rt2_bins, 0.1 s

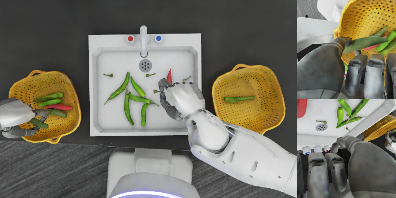R 444 -34 132, 14 46 -88, -99 8 -12, 2, tips -41 -89 189, -40 -97 188, -24 -75 101, -4 -76 95, 16 -83 86. L 332 361 108, -37 -11 -92, 88 -35 -31, 17, tips -42 80 196, -42 105 195, -21 73 101, -1 75 98, 17 80 87. Camera 435 -1 856, -2 1 -100, 1 -100 -1

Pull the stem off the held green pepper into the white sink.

0 122 126 122 119 128 144 250 128 128 128 128 128 128 128 128 128 128 128 128 128 128 128 128 128 128 128 128 128 210 128 128 128 128 128 128 128 128 128 128 128 128 128 128 128
